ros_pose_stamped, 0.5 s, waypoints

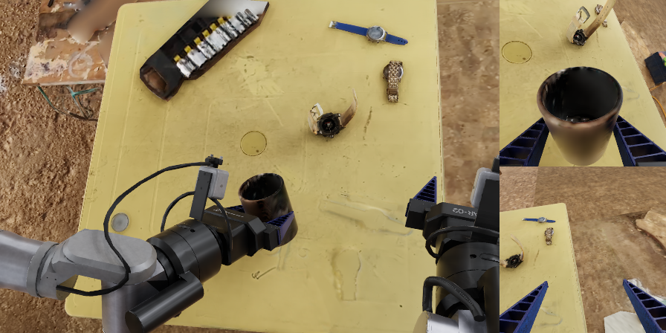R 440 -203 166, 80 16 -57, 18 -98 -2, 103. L 323 68 83, 69 -26 -67, 4 -92 40, 75. Camera 209 -135 857, 20 32 -93, 40 -89 -22
right_pose: {position: {x: 0.4398, y: -0.2030, z: 0.1661}, orientation: {x: -0.884, y: -0.075, z: -0.459, w: 0.050}}
right_gripper: {position: 0.1034}
left_pose: {position: {x: 0.3225, y: 0.0676, z: 0.0831}, orientation: {x: 0.909, y: 0.094, z: 0.363, w: 0.181}}
left_gripper: {position: 0.0747}

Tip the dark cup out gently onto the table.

left_pose: {position: {x: 0.3086, y: 0.0922, z: 0.0857}, orientation: {x: 0.920, y: 0.169, z: 0.308, w: 0.175}}
left_gripper: {position: 0.0581}
